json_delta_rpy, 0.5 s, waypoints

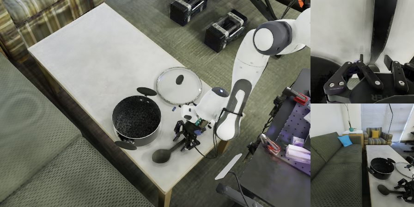R 471 176 21, 20 48 -86, -93 38 0, 56. Camera 233 704 1330, 30 -42 -86, -82 -57 0

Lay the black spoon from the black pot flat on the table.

{"arm": {"position": {"x": -0.7, "y": -1.2, "z": 80.4}, "rotation": {"roll": -0.1, "pitch": 0.0, "yaw": -0.2}}}
